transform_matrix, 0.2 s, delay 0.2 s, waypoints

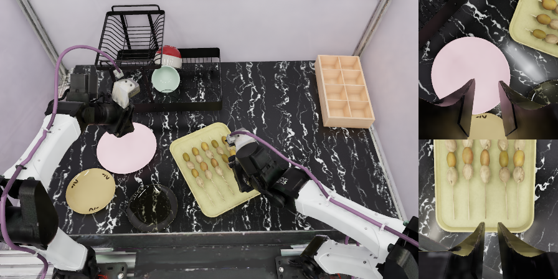R 234 -116 140, 65 32 -69, 45 -90 0, 17. L 392 204 182, 50 -49 -72, -70 -72 0, 30. Camera -151 -25 956, 53 -1 -85, -4 -100 -1
right matrix: 0.621 0.445 0.645 0.234 0.307 -0.895 0.323 -0.116 0.722 -0.002 -0.692 0.140; gripper: 0.017
left matrix: 0.516 -0.697 0.498 0.392 -0.498 -0.717 -0.488 0.204 0.697 0.003 -0.717 0.182; gripper: 0.030

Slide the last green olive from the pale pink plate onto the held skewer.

done
